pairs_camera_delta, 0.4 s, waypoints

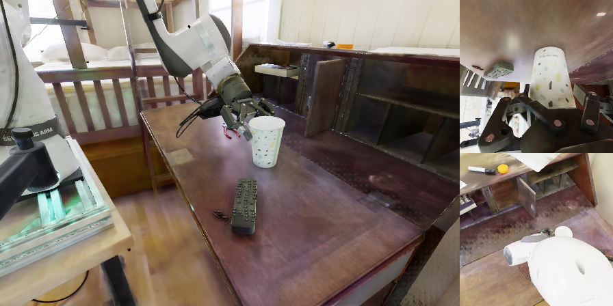R 83 -46 566, 48 82 -32, 81 -27 51, 80. Camera 296, 0 -88 -47

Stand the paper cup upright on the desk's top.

position x=-1 y=-11 z=-7 grip=+1
